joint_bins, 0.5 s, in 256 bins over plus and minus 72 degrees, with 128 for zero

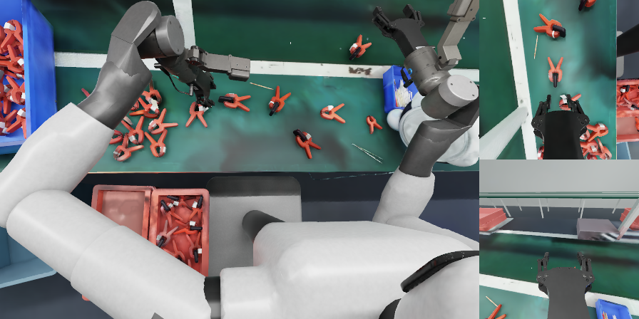R joints 12 9 3 -116 7 52 9, 570 -232 226, 95 14 -27, 14 -99 0, 72. L joints -60 58 65 -96 -9 28 -77, 411 202 75, 0 -35 -94, -100 8 -3, 40. Camera 150 195 718, 13 -10 -99, -2 -99 10

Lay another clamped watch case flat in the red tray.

128 128 128 128 128 128 128 255 116 125 143 135 120 127 130 143
